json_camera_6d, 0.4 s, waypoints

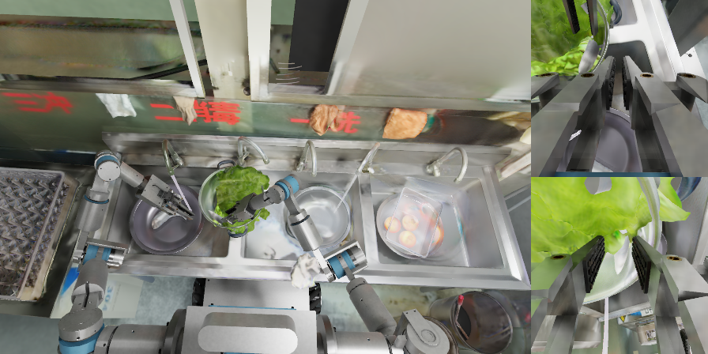R -156 158 1233, -53 29 79, -39 75 -53, 29. L -285 143 1143, 54 55 64, -26 83 -49, 8. Camera 1277, 2 -42 -91
{"right": {"position": [-0.156, 0.158, 1.233], "rotation": [0.752, 0.593, 0.287, -0.388, 0.751, -0.535], "gripper": 0.029}, "left": {"position": [-0.285, 0.143, 1.143], "rotation": [0.798, -0.095, -0.595, -0.264, 0.832, -0.488], "gripper": 0.008}}

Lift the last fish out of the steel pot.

{"right": {"position": [-0.166, 0.172, 1.260], "rotation": [0.753, 0.591, 0.290, -0.385, 0.752, -0.535], "gripper": 0.028}, "left": {"position": [-0.285, 0.143, 1.143], "rotation": [0.798, -0.094, -0.595, -0.265, 0.832, -0.487], "gripper": 0.006}}
